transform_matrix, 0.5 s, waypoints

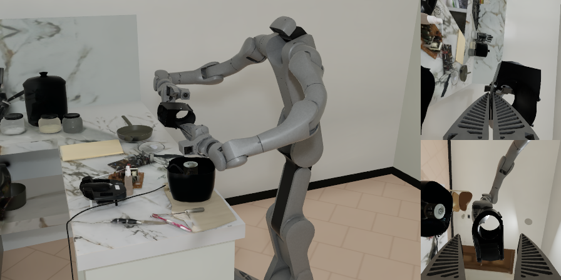R 465 -45 356, 10 99 -6, -6 7 100, 118. L 468 73 303, 16 -99 5, 7 6 100, 4. Camera 960 1750 887, -32 -88 -34, -94 34 0
right matrix: -0.993 -0.057 0.100 0.465 0.096 0.071 0.993 -0.045 -0.063 0.996 -0.065 0.356; gripper: 0.118
left matrix: 0.985 0.074 0.156 0.468 0.152 0.057 -0.987 0.073 -0.082 0.996 0.045 0.303; gripper: 0.004

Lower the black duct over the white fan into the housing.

right matrix: -0.993 -0.083 0.082 0.465 0.074 0.101 0.992 -0.043 -0.090 0.991 -0.094 0.358
left matrix: 0.980 0.097 0.175 0.465 0.166 0.094 -0.982 0.074 -0.112 0.991 0.076 0.306; gripper: 0.000
